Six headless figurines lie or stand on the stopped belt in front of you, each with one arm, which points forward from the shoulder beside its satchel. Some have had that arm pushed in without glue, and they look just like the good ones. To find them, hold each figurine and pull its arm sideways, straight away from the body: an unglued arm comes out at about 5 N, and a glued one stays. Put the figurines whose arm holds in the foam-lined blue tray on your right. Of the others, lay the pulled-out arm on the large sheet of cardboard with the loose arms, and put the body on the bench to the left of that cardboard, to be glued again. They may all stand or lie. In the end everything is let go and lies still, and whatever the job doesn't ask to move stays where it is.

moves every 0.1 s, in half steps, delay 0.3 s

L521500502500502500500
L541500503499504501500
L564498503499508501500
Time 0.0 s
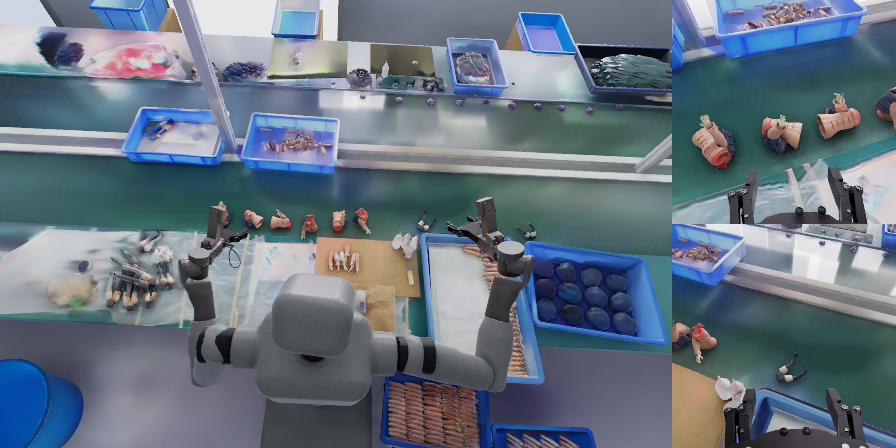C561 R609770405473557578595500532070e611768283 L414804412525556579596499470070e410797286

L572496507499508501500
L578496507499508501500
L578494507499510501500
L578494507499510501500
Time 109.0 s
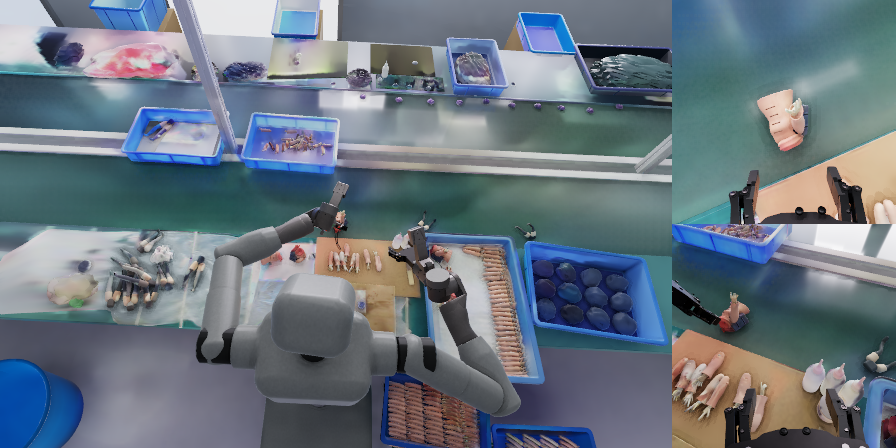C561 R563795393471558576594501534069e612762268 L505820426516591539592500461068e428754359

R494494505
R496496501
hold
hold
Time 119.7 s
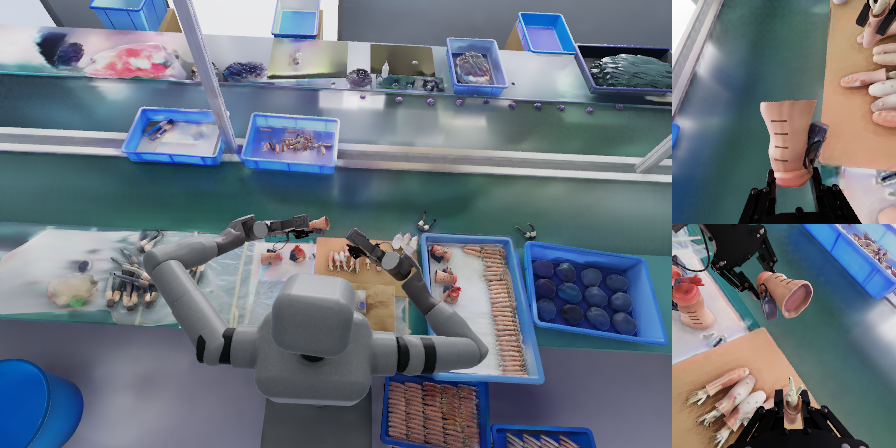C561 R520814403448561560561477576014e603777299 L480819422569562539518537409032e387736345

R556508489487534504490 L433486481483476505490
R554510490487534507490 L433488481483476505490
R555508492489534505490 L433492481483474505490
R558510489487534504490 L433494481483474505490
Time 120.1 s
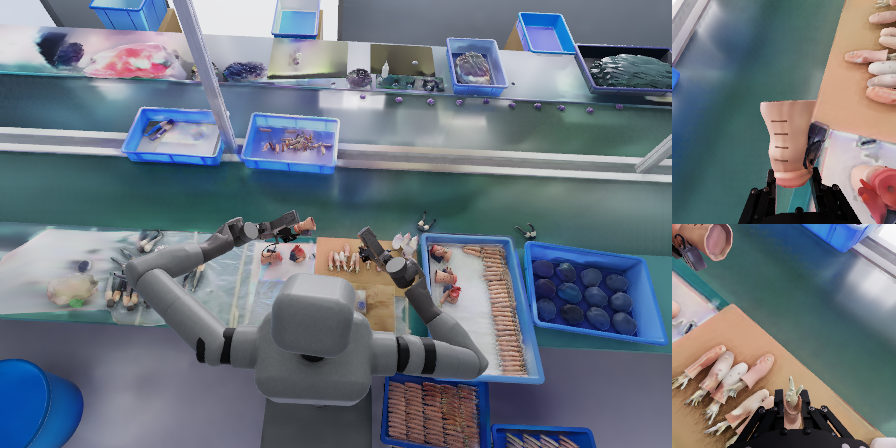C561 R533816400462566565578485561014e602779291 L467818417559570541533525409032e379734336

R556508489487534507490 L433498481483474505490
R557508491487534507490 L433500481484474507490e479504463
R557512491489534505490 L433504481484476507490e480508464
R557516493489536505490 L433508478481474504490
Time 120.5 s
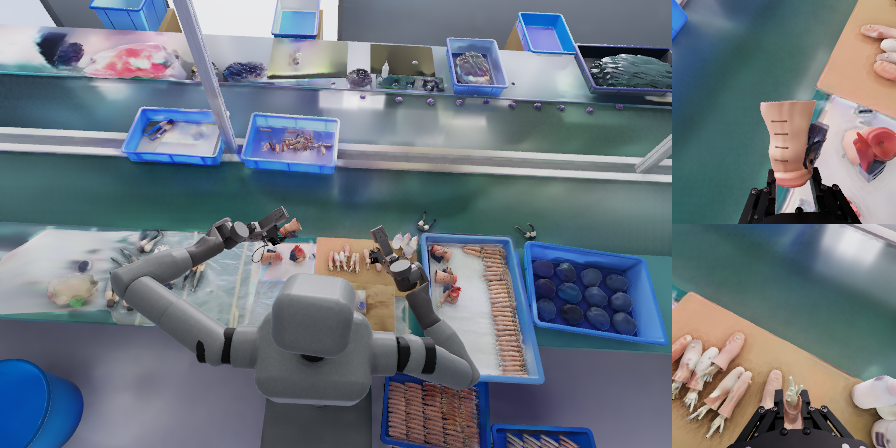C561 R544819398476572566591493541014e596784285 L453817412548578540548515414032e373732329

R546532493489530505490e472516491 L431512477480474505490
R537546496491524505490e489504491 L433512478481476506490
R526552495494512500490 L433512481484476507490
R509550497 L431514482484474507490
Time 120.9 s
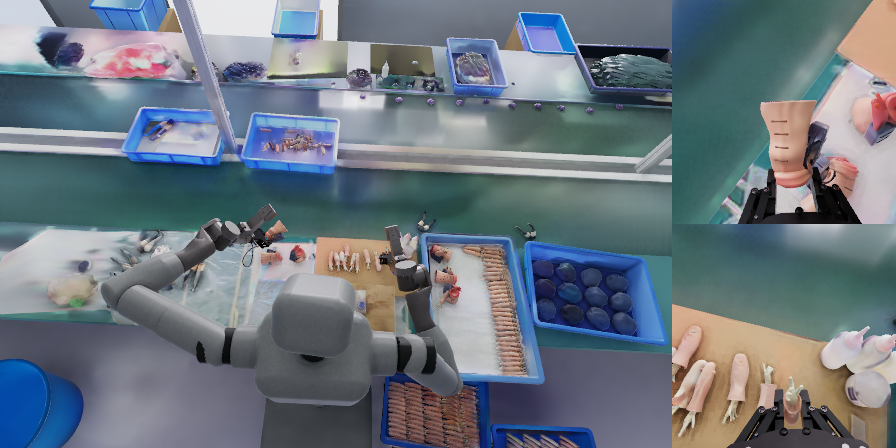C561 R556822396489577563598499519014e587790281 L440819408538585537563506422032e370732323

R503544494 L437524482484476507490
R505548487493500498490 L442532485486478505490
R503544483492500497519e524486499 L464542487490486504490
R504542477490500498519e527484499 L480548494496494501490
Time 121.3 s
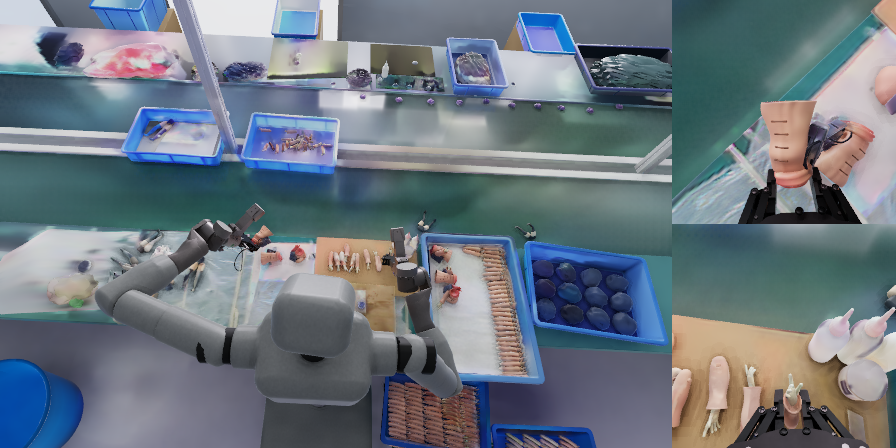C561 R559828398493576564599500511014e587790280 L427822403528591532575500433032e368731319

R503528483493500498515 L495542494
R504500502 L495532494
R502484496 L497518497499500501538
R502470490e520486501 L496508498499500501538e500512497
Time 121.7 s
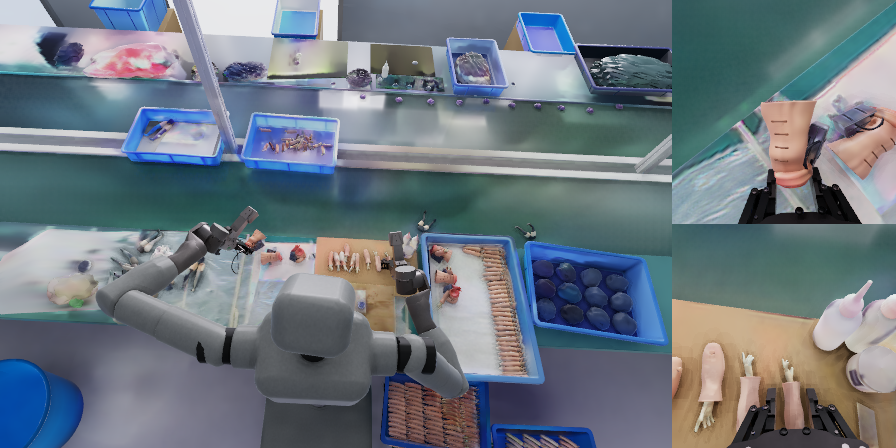C561 R559834395493579561599500511030e591788280 L422829402524592530580498440032e368733319

R503450489e524484499 L496504498499498501533e499510496
R506442489 L497504497499498499514
R504436493501500499538 L494486497
R503436494503500500538e507496507 L492468497
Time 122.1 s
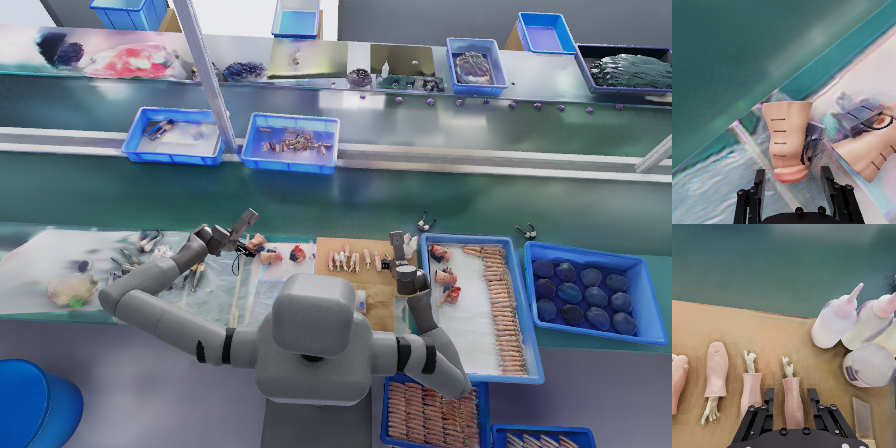C561 R559830393493579561599501511032e592787280 L422832402524593529579499439062e369734320

R501434499503502500526e509494513 L494448497
R507438499501500499508 L497438497
R506442503 L497432500
R508450503 L497432500
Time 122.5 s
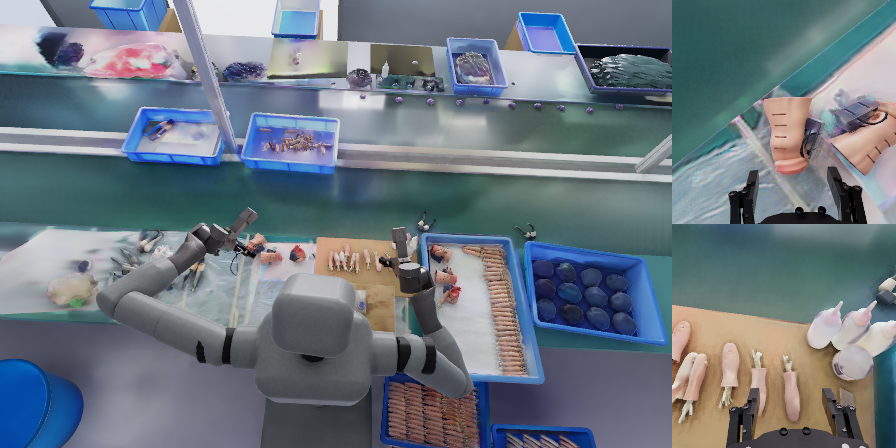C561 R559819391493579560599500511065e594786280 L421828401524593528580498440069e368733318

R506470503 L499442501
R504486504e534470510 L499454501
R503496503e539464507 L500464500
R507498502 L500472500
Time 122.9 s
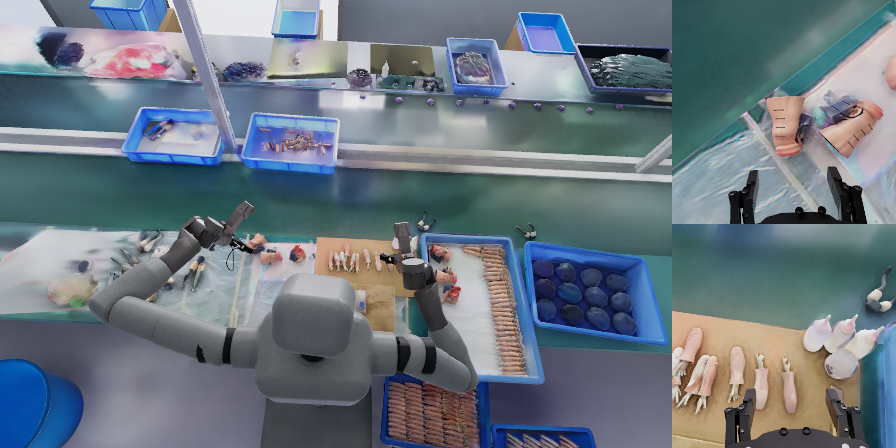C561 R560809390492579561599501512069e597783283 L420816400524593528580498440069e366731314

L500478500
Re530468505 L500482500
Re541454508 L500482500
R507502499 L499484499
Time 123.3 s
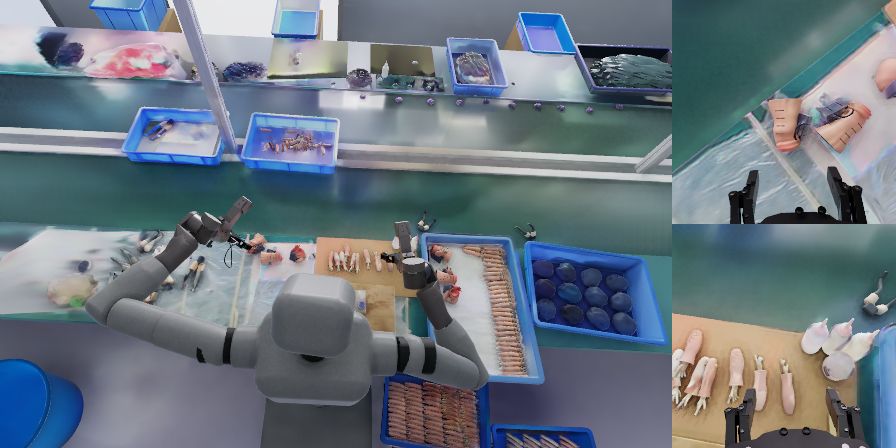C561 R560808391493579561599500512069e603779285 L420810400524593529580498440069e366729313

L497484500
Re534456510 L499484499
Re534456510 L499490501
R504500499 L500496500
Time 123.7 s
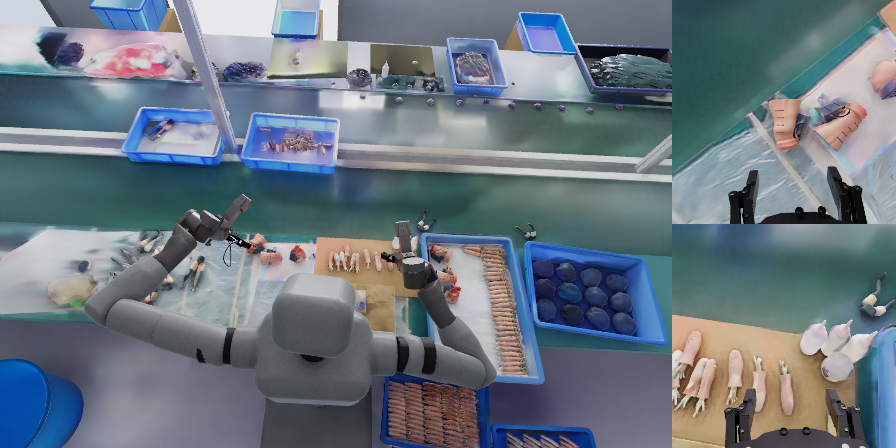C561 R560808391493579561599500512069e606775285 L420807400524593529580498440069e366729312

hold
hold
hold
hold
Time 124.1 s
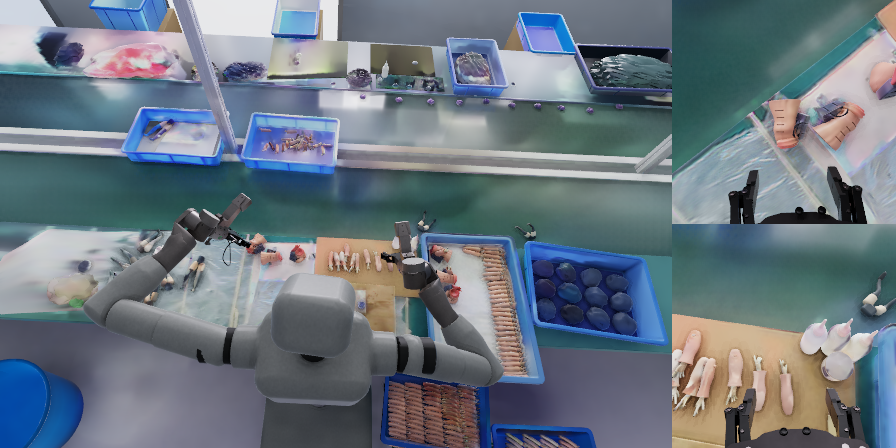C561 R560808391493579561599500512069e609771286 L420805400524593529580498440069e365729312

hold
hold
hold
hold
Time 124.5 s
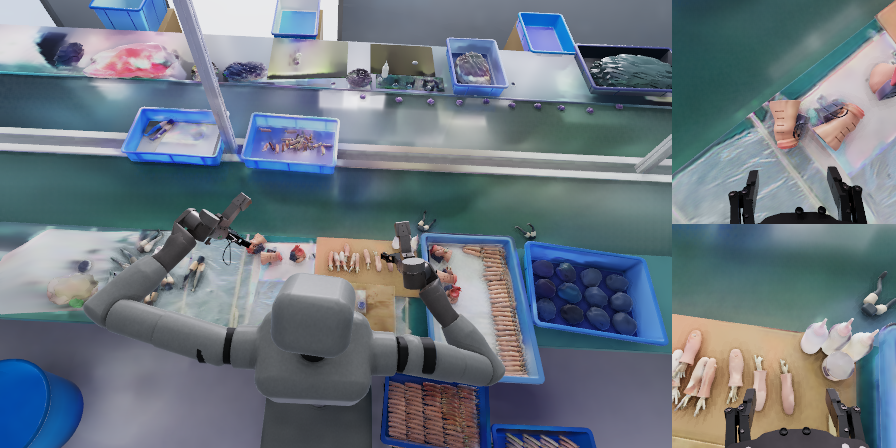C561 R560808391493579561599500511069e610770286 L420805400524593529580498440069e365729312

hold
hold
hold
hold
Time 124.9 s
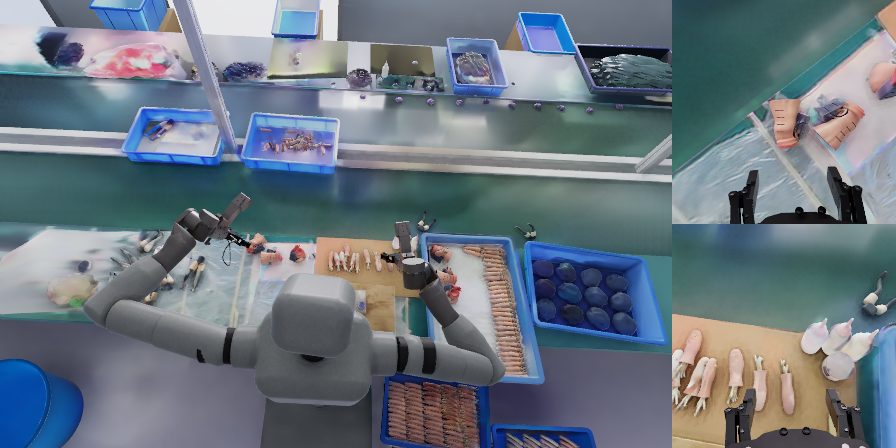C561 R560808391493579561599500511069e610770286 L420805400524593529580498440069e365729312

hold
hold
hold
hold
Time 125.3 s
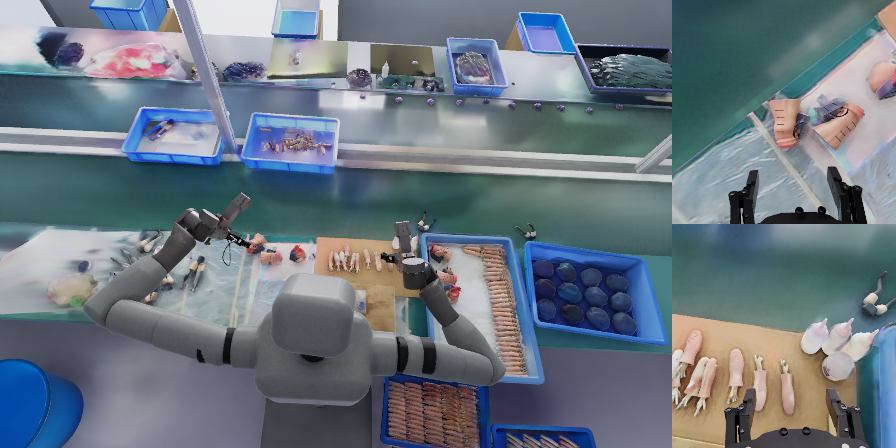C561 R560808391493579561599500511069e610770286 L420805400524593529580498440069e365729312

hold
hold
hold
hold
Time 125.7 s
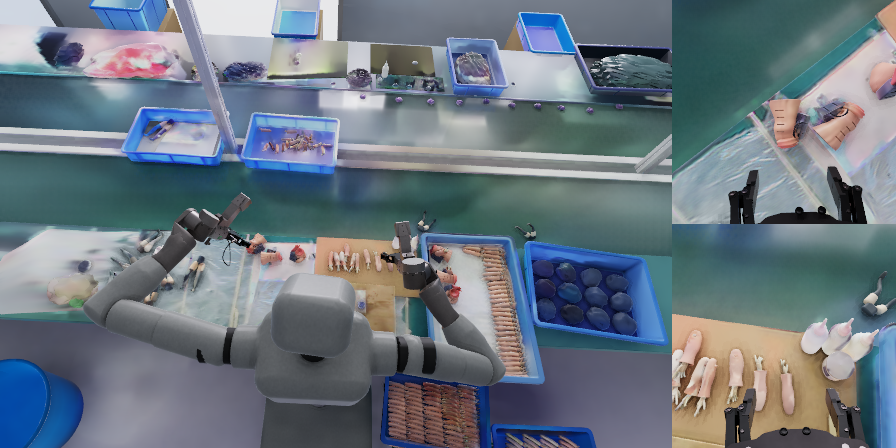C561 R560808391493579561599500511069e610770286 L420805400524593529580498440069e365729312

done
